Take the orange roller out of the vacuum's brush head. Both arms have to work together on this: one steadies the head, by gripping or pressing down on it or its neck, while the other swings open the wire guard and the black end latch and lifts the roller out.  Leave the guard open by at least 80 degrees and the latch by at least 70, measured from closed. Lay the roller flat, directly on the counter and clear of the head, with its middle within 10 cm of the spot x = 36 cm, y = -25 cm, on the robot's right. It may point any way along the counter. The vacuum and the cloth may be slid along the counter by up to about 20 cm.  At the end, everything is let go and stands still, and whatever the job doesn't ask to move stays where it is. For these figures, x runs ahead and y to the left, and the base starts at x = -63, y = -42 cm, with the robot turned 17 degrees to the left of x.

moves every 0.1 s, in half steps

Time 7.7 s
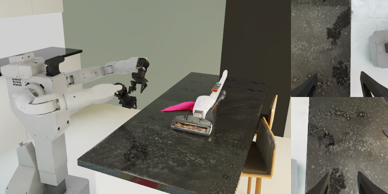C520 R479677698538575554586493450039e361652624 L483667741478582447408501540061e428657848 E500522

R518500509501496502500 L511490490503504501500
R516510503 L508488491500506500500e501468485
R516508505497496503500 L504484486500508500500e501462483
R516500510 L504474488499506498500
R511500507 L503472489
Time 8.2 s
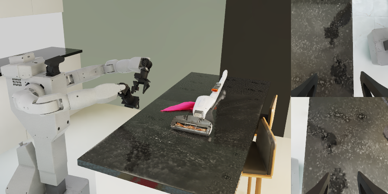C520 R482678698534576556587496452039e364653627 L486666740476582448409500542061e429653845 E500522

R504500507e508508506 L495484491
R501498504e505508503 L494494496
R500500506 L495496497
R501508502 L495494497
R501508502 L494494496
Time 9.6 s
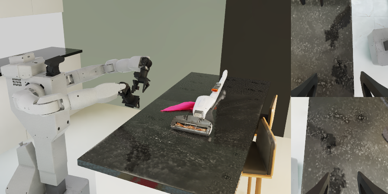C520 R483677699535576555588495452039e366653628 L486665739475582448410500543061e430652844 E500522

B515499500
B518499500
B519498500
B519498500
B519498501
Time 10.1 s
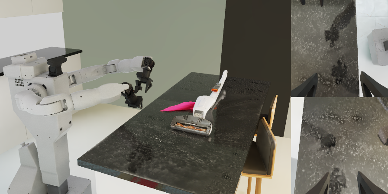C520 R488677697535576555588495452039e370653626 L490665738475582448410500543061e434652842 E500522

B520498501
B520498500
B520498500
B519498500
B519498501
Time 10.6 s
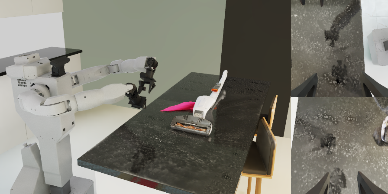C520 R494677695535576555588495452039e376653624 L497665735475582448410500543061e440652840 E500522

B519498501
B519497500
B520497500
B520497500
B520498501
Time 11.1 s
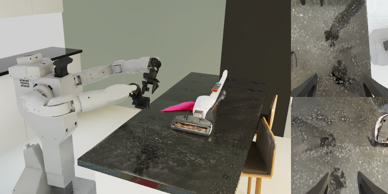C520 R500677693535576555588495452039e382653621 L502665733475582448410500543061e446652838 E500522

B519498501
B519498500
B519498500
B519498501
B519498501
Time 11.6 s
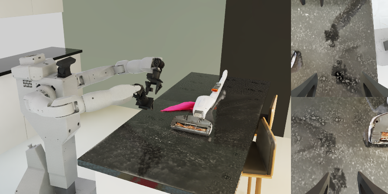C520 R505677691535576555588495452039e388653619 L508665731475582448410500543061e452652835 E500522

B519498501
B520497500
B520497500
B520497501
B520498501
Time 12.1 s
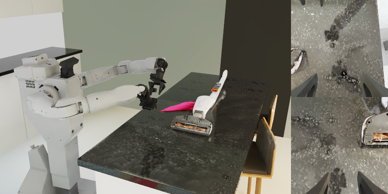C520 R511677688534576555588495452039e394653617 L514665729475582448410500543061e457652833 E500522

B519498500
B519498500
B519498501
B519498501
B519498500
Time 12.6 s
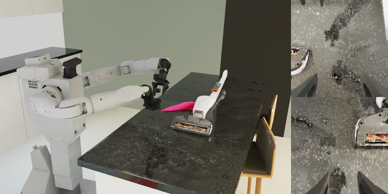C520 R517677686534576555588495452039e399653615 L519665727475582448410500543061e463652831 E500522

B519498500
B519498501
B520497501
B520497501
B520497500
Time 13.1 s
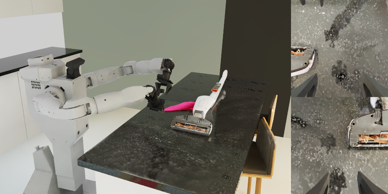C520 R523677684534576555588495452039e405653612 L525665725476582448410500543061e468652829 E500522

B519498500
B519498501
B519498501
B519498501
B519498501
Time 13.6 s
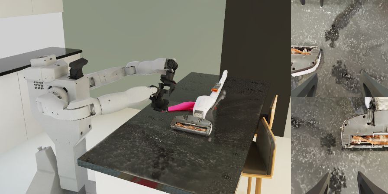C520 R528677682534576555588495452039e411653610 L531665723476582448410500543061e474652827 E500522

B519498500
B520498500
B520497501
B520497501
B519497500
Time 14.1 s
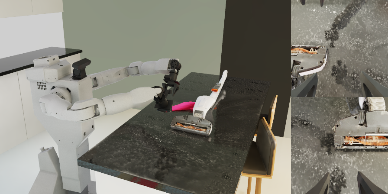C520 R534677680534576555588495453039e417653608 L537665720476582448410500543061e480652824 E500522

B519498500
B519498500
B519498501
B519498501
B519498500
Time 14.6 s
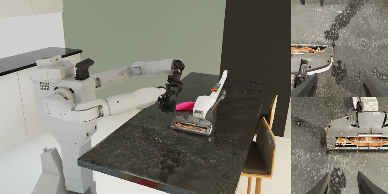C520 R540677678534576555588495453039e423653606 L542665718476582448410500543061e485652822 E500522

B520498500
B520498501
B520497501
B520497501
B519497500
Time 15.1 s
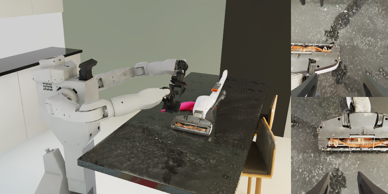C520 R546677676534576556588495453039e429653603 L548665716476582448410500543061e491652820 E500522

B519498500
B519498501
B519498501
B519498500
B519498500
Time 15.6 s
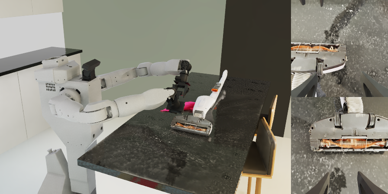C520 R551677674534576556588495453039e434653602 L553665714476582448410500543061e496652818 E500522

B519498501
B520498501
B520498500
B520497501
B519497501
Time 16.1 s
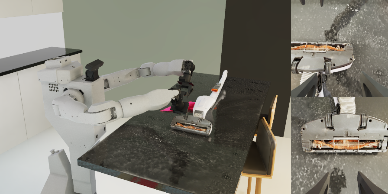C520 R558677672534576556588495453039e441653599 L560665712476582448409500543061e502652816 E500522

B519497500
B519498500
B519498501
B519498501
B520498500
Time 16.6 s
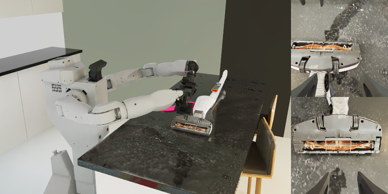C520 R563677670534576556588495453039e446653597 L565665710476582448409500542061e508652814 E500522

B520498500
B520498501
B519498501
B519497500
B519497500
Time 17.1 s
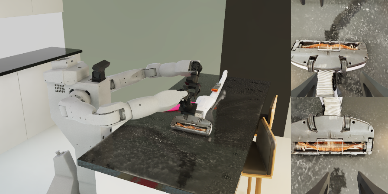C520 R569677667534576556588495453039e452653595 L571665708476582448409500542061e514652812 E500522

B519497501
B519498501
B520498500
B515498500
B510498500
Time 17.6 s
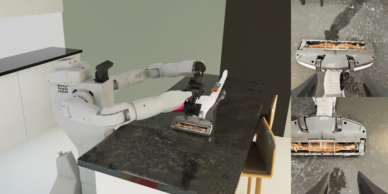C520 R574677665534576556588495453039e457653593 L577665706476582448409500542061e519652810 E500522

B505499500
hold
hold
hold
Re494470502
Re489440505
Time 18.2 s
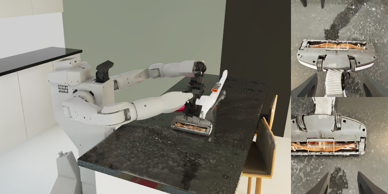C520 R575681664533577555588497453039e458651592 L577665705476582448409500542061e520652809 E500522

R500490500e488424510
R502472508e488418516
R502478506e492432513
R502494499
R500510492
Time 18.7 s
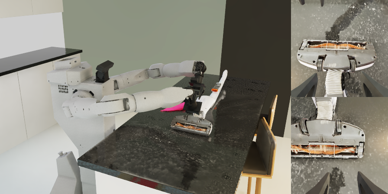C520 R575676667534576556589494454039e457639595 L577665705476582448409500542061e520652809 E500522

R499516490
R500506492
R501494497
R503488501
hold
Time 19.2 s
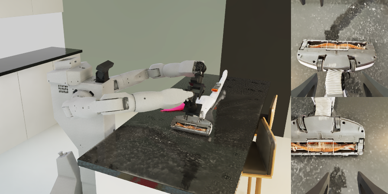C520 R575677665534576556588495453039e456638594 L577665705476582448409500542061e520652809 E500522

R500504500
R500506500
R500506500
hold
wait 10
R520522504485500505500 L498526492
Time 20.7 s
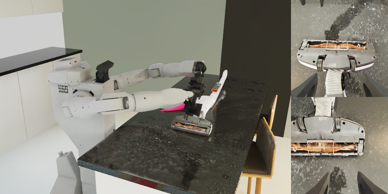C520 R576678665534577554588495453039e457638596 L577665705476582448409501542061e520653809 E500522

R538544509470500511500 L497552482500502500500
R531538520478500509500e551522543 L496548487
R529542531478498511500e554522550 L496556489
R536552514474500517500 L494560481501502502500e501512497
R537542499478504509500 L491542486e501504497
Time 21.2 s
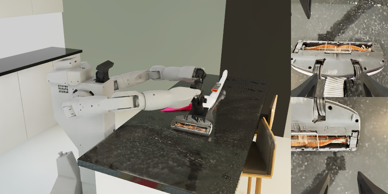C520 R585689666526590535588492454039e469640608 L576677702475582448410499543061e520656809 E500522

R530526522480500508500 L495540489
R529528518478500509500e548524560 L497534484
R539530511477502507500e546528561 L495540485500504500500
R517528516490500507500 L495532489
R514526510489500505500 L495530491
